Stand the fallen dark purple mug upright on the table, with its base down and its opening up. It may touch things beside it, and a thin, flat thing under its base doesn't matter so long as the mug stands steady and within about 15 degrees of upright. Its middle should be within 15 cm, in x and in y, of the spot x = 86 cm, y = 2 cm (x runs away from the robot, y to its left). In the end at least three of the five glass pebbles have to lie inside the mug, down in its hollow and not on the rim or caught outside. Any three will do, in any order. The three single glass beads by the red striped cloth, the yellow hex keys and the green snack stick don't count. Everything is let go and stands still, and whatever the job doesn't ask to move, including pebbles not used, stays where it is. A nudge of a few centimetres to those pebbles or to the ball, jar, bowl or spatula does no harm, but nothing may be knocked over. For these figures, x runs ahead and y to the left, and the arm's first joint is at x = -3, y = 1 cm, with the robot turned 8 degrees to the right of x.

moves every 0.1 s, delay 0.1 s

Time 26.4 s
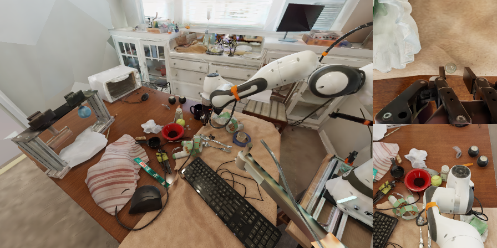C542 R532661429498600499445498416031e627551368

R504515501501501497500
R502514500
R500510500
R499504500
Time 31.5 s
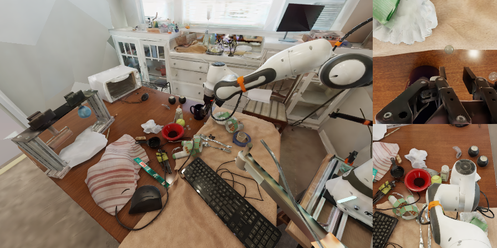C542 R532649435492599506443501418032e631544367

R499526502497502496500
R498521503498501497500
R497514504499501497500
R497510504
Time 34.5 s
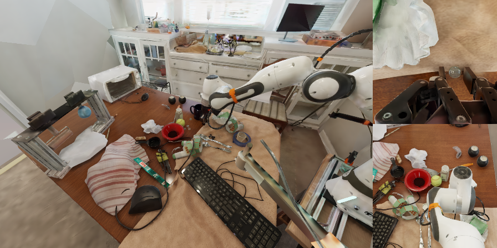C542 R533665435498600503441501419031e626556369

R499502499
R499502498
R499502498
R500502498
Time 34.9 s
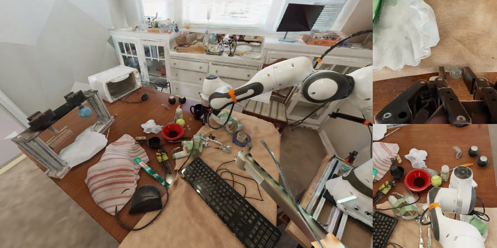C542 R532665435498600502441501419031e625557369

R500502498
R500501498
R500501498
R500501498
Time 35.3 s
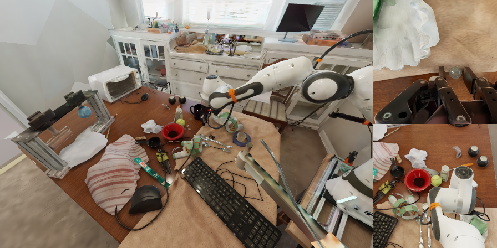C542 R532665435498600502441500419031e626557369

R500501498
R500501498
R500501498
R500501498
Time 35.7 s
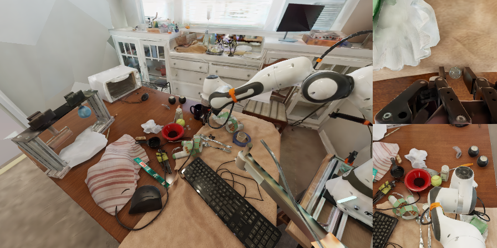C542 R532665435497600501442499419031e626557369

R500501499500500500468
R501501499500500500468
R501501500500500500472
R504502502501501499481
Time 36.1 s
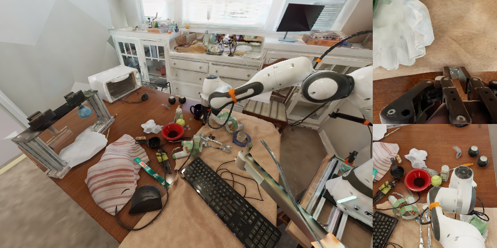C542 R531665434497600501442498419017e626557369

R504502503501501499482
R504502503501501499482
R504502503
R504502503
R504502503
R504502503
R504482503502500501490
R503462503503500503490
R503443502504500504490
R502426499505500505490
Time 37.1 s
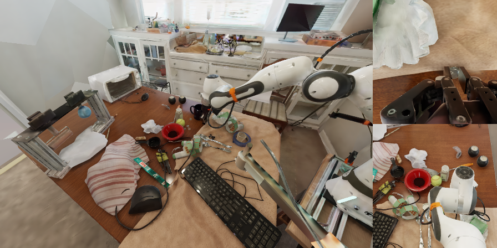C542 R532662436495600502441499419017e627553369

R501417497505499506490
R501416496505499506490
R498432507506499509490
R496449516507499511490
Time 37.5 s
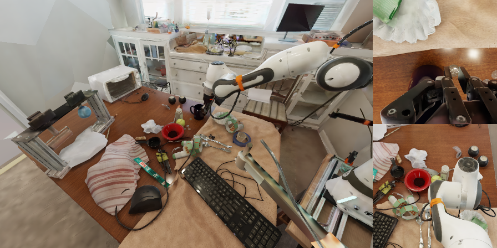C542 R531643438490599507441500419012e631544368

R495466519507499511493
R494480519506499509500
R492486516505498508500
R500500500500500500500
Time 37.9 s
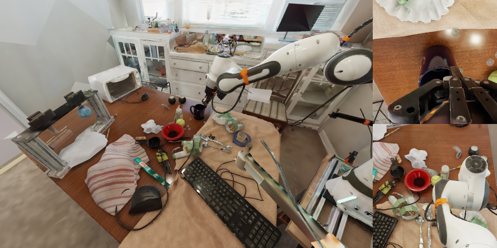C542 R531635445482597513441500419000e634539368

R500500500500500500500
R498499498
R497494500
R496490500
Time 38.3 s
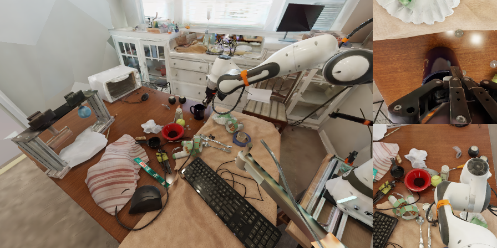C542 R532638446482598512441499419000e634540368

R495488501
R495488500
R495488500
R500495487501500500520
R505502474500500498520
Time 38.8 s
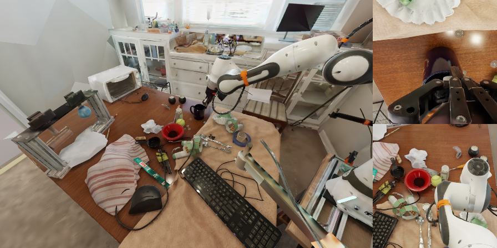C542 R532637446482598513441499419001e634540368

R508507470499500497517
R509520472498500496520
R508530478498501496512
R507529485499501496511
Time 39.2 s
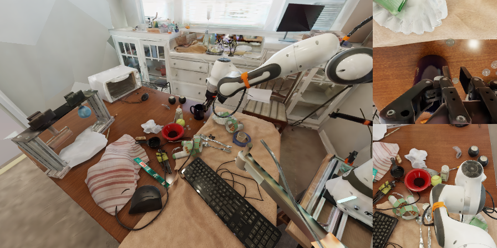C542 R532642438485598510443499418030e634539367

R503536493500502497500
R498539500
R496539503501501498500
R494537505
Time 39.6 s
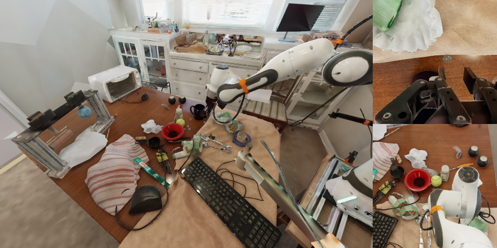C542 R534652436487599507442499418032e633542368

R493531507
R492525508503501500500
R493521508503501500500
R494515507503501500500
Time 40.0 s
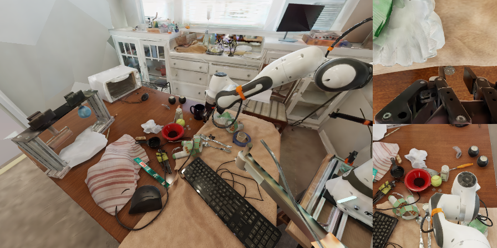C542 R534660436487599506442498418032e631547369

R494512507503501499500
R495511506503501499500
R495511506503501499500
R496513505503501499500
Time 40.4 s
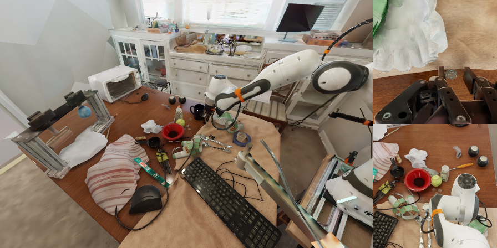C542 R534663436488599506442498418032e630549370

R496513505503501499500
R496512505503501500500
R496508505504501500500
R496507505503501499500
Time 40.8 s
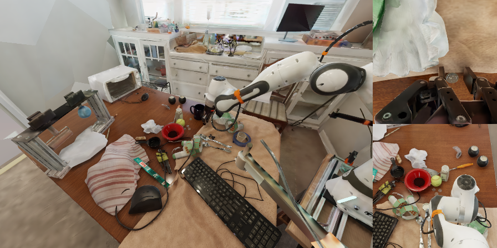C542 R533665436487599507442498418032e630550370

R497507504503501499500
R497507504503501499500
R497507504503501499500
R497507503
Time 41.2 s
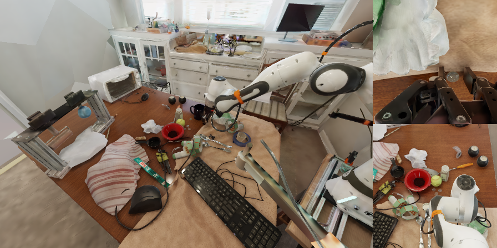C542 R533665437488599508442499418032e629550370

R498507502
R499507502
R500507502
R500507501
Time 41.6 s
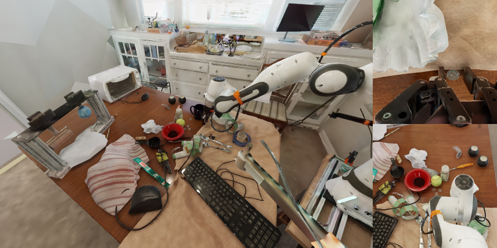C542 R532665437488599509442500419032e629550370

R501507500
R501507500
R501507500
R501507500
R501507500
R501507500
R500502501
R500498501
R499498501
R498499502
R499500502
R499502501
R500504500
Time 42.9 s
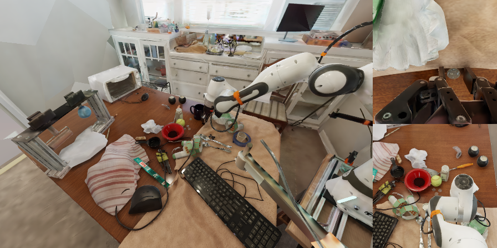C542 R532665437488599510442501419032e629551370

R501507500
R501507500
R501507500
R501507500
R501507500
R501507500
R501507500
R501507500
R501507500
R501507500
R501507500
R501507500
R501507500
R501507500
R501507500500500500468
R501507500500500500468
R501507501500500500471
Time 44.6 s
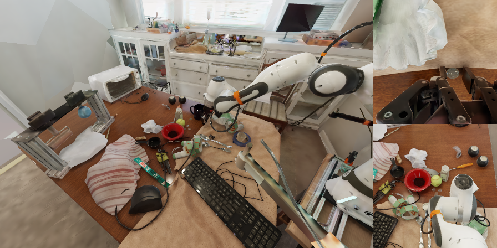C542 R531665437488599510442501419019e629551369

R504508503500500499481
R505507503499501499482
R505507503499501499482
R505507503499500499482
R505507503
R505507503
R505507503
R505507503
R505507503
R505507503
R505507503
R505507503
R505507503
R505507503
R505507503
R505507503
R505507503
R505507503
R505507503
R505507503
R505507503
R504504502
R502500501
R503497501
R503494501
R503492501
R503490501
R503490501
R503490500
R502490500
R502490500
R502490500
R502490500
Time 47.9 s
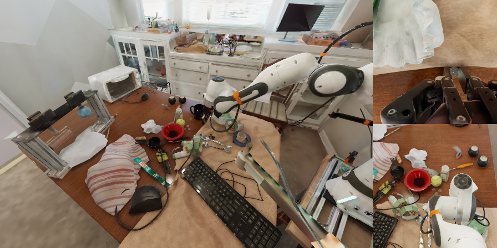C542 R531664437488599510442501419018e628551369

R502491499
R502492498
R501494497
R501495496
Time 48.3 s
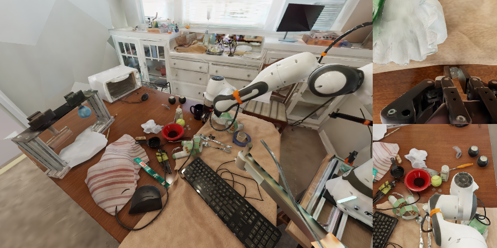C542 R532663438489599510441501419018e628551369

R501496496
R502497497
R502499498
R503500498
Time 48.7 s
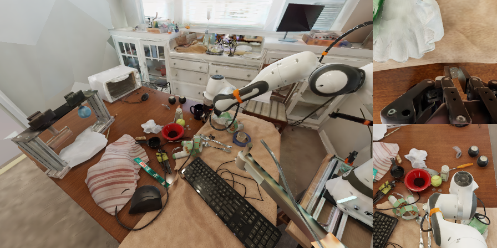C542 R531662437489599509442501419018e629550369

R503501498
R502501498
R501500498
hold
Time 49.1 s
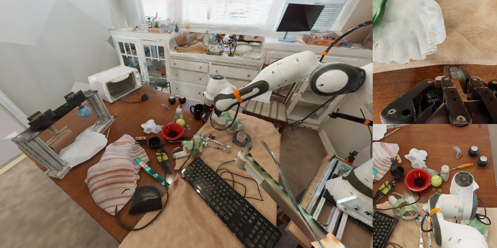C542 R532662437489599509442501419018e629550369

hold
hold
hold
hold
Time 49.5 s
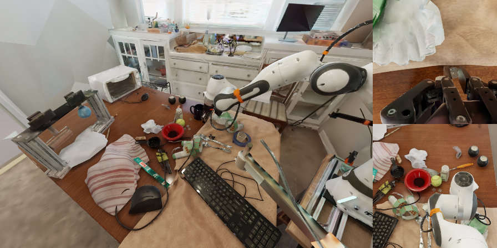C542 R532662437489599509442501419018e629549369

hold
R502478499502500502490
R504456497503500503490
R507436495503500504490
R511424494503500504490
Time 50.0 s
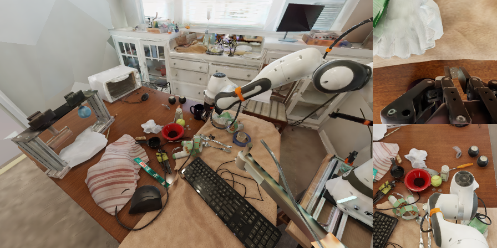C542 R531654437486598511442500419018e631544368

R505431509504500506490
R498442524506500508490
R493467530505500507490
R489488529504500506490
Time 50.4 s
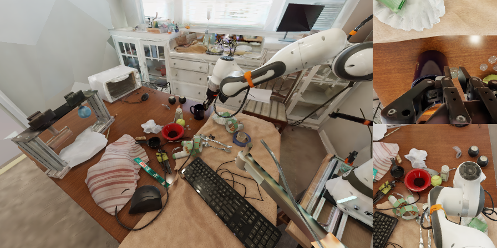C542 R532633442479596516442501419018e636534365

R486501525503499505490
R483504522502499505490
R482505521502500504490
R482505520501500504490
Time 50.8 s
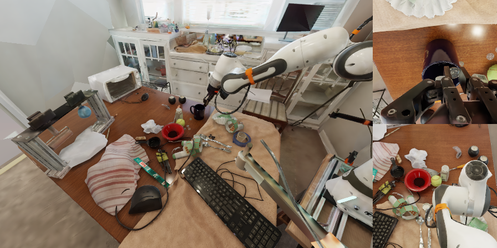C542 R531632446476595518442501418018e637534366

R483504519501500504490
R483504519502500504490
R484504518502500504490
R484504518502500503490
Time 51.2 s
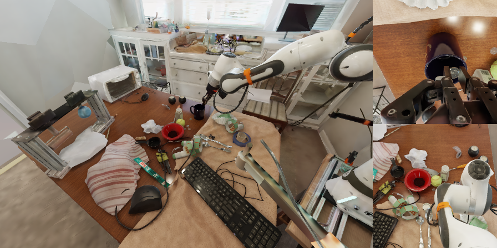C542 R529631449474595519442501418018e636537367

R486504515
R488504513
R489505511
R490504509
